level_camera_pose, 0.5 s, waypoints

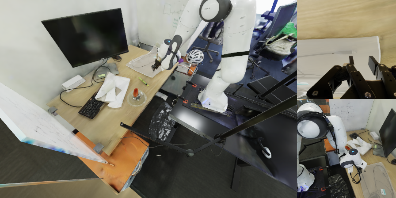R 68 721 867, -23 94 27, -74 1 -67, 37. Camera 801, 0 82 57, 100 0 0
R517680467477594527426501433037

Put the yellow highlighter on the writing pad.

R489683440469589534425499434037
